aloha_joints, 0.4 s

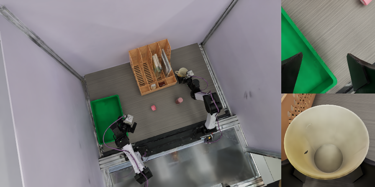R joints -1 125 52 58 -12 -2, 528 -280 35, 95 19 -23, 19 -98 -1, 71. L joints 16 61 52 -48 39 44, 258 288 179, 58 -49 -65, -64 -77 1, 89. Camera 175 221 1534, 19 -6 -98, -30 -95 0
[0.281, 1.068, 0.908, -0.837, 0.676, 0.767, 1.00, -0.017, 2.176, 0.916, 1.013, -0.206, -0.043, 0.79]

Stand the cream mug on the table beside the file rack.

[0.281, 1.068, 0.908, -0.837, 0.676, 0.767, 1.00, -0.018, 2.180, 0.916, 1.026, -0.187, -0.042, 0.34]
